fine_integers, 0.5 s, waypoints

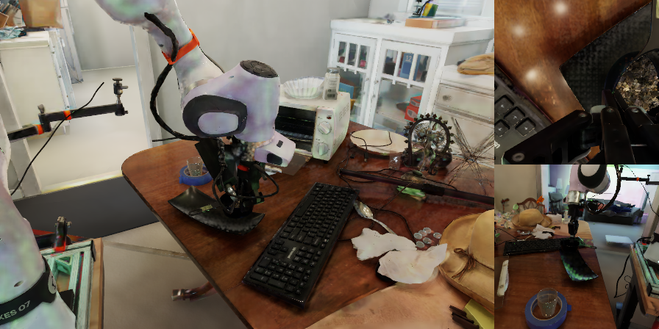R 436 138 89, -2 22 -98, -8 97 22, 4. Camera 226 -481 542, 30 84 -46, 94 -34 -1
43649,13772,8878,1301,-31039,-3473,370

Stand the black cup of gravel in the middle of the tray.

40181,17855,8578,1587,-30971,-3600,0
